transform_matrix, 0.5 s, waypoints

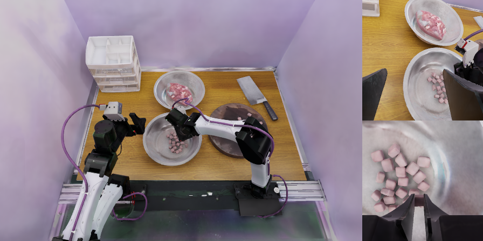R 260 31 52, 41 16 -90, 38 -93 1, 13. L 251 236 247, 94 -25 -25, -17 -94 30, 86. Camera -169 45 965, 50 -1 -87, -1 -100 0
right matrix: 0.829 0.380 0.410 0.260 0.346 -0.925 0.157 0.031 0.439 0.011 -0.898 0.052; gripper: 0.013
left matrix: 0.310 -0.169 0.935 0.251 0.239 -0.939 -0.249 0.236 0.920 0.301 -0.251 0.247; gripper: 0.086

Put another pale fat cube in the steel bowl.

right matrix: 0.816 0.404 0.414 0.255 0.363 -0.915 0.176 0.039 0.449 0.007 -0.893 0.055; gripper: 0.000
left matrix: 0.310 -0.172 0.935 0.251 0.238 -0.938 -0.251 0.236 0.920 0.301 -0.250 0.247
